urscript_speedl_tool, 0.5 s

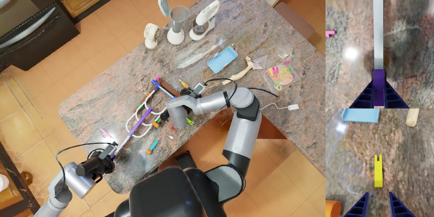R 202 912 248, 52 65 55, 72 0 -69, 28. L -266 895 -103, 16 97 19, 79 -1 -62, 14. Camera 960, 0 99 17, 100 0 0

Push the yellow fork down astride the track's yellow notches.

speedl(in_tool([0.000, 0.000, 0.000, 0.00, 0.00, 0.00]), a=5) # right
rq_move(186) # right
speedl(in_tool([0.027, 0.000, 0.007, 0.00, 0.00, 0.00]), a=5) # left
rq_move(255) # left
